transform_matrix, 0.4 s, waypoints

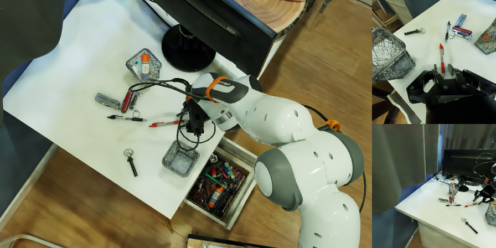R 472 379 33, -21 62 -76, 96 29 -3, 41. Camera 136 305 1376, 24 4 -97, 15 -99 -1
matrix: -0.203 0.956 -0.210 0.472 0.732 0.291 0.616 0.379 0.651 -0.029 -0.759 0.033; gripper: 0.041

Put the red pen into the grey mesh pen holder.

matrix: -0.222 0.957 -0.188 0.475 0.737 0.291 0.610 0.387 0.638 -0.003 -0.770 0.014
